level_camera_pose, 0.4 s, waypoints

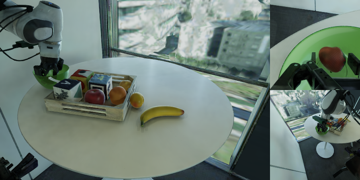R -399 369 726, -29 95 12, 43 1 90, 61. Camera 398, 2 50 87, 100 -3 0
R400592432471595512543501590061

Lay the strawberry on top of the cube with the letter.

R400593432472595512542501591060
